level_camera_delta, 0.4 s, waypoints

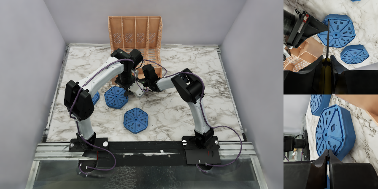R -66 923 515, -95 31 -9, 23 84 48, 0. L -72 793 489, 7 100 -1, -61 3 -79, 17. Camera 967, 3 88 48, 100 -3 0

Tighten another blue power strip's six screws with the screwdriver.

R502509500499502496500 L458482509496397496483
